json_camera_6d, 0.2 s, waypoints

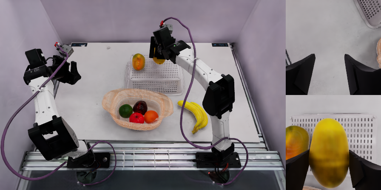R 85 -214 976, -8 -34 94, 99 4 10, 68. L -324 -98 882, 35 -32 88, 91 35 -24, 59. Camera 933, -2 -52 -85
{"right": {"position": [0.085, -0.214, 0.976], "rotation": [0.075, -0.941, -0.329, 0.994, 0.044, 0.103], "gripper": 0.068}, "left": {"position": [-0.324, -0.098, 0.882], "rotation": [0.228, -0.883, -0.410, 0.907, 0.346, -0.240], "gripper": 0.059}}

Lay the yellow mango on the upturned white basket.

{"right": {"position": [0.076, -0.213, 1.007], "rotation": [0.081, -0.929, -0.362, 0.996, 0.060, 0.069], "gripper": 0.040}, "left": {"position": [-0.324, -0.098, 0.882], "rotation": [0.229, -0.884, -0.408, 0.908, 0.345, -0.238], "gripper": 0.059}}
